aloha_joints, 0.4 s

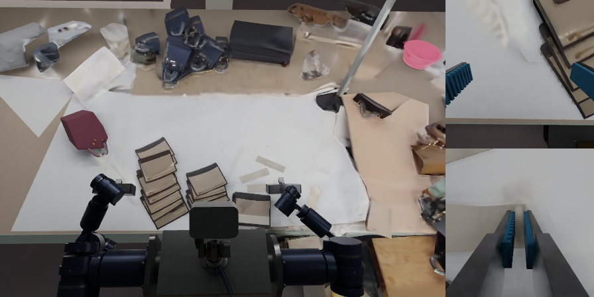R joints 119 -74 40 92 9 -78 -132, 483 -339 17, 51 1 -86, 2 -100 0, 8. L joints -106 -75 116 -134 -15 128 -35, 386 438 145, 26 3 -96, 0 -100 -3, 92. Camera -144 -6 1350, 55 -2 -84, -1 -100 2
[-1.849, -1.314, 2.031, -2.339, -0.267, 2.227, -0.618, 1.00, 2.072, -1.297, 0.706, 1.598, 0.162, -1.365, -2.300, 0.09]

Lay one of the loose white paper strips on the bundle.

[-1.849, -1.314, 2.031, -2.339, -0.267, 2.227, -0.618, 0.99, 2.122, -1.276, 0.742, 1.711, 0.219, -1.500, -2.321, 0.00]
